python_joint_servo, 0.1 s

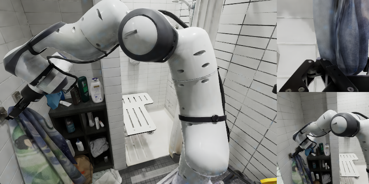R joints 31 19 8 -106 65 154 -88, 575 504 290, 23 72 -66, -95 31 1, 50. Camera -130 345 654, 71 -52 -47, -59 -81 0
arm.servo_j([0.538, 0.337, 0.141, -1.845, 1.134, 2.693, -1.541])
arm.gripper.move(0.050)

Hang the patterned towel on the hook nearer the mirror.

arm.servo_j([0.535, 0.345, 0.156, -1.851, 1.193, 2.733, -1.586])
arm.gripper.move(0.010)
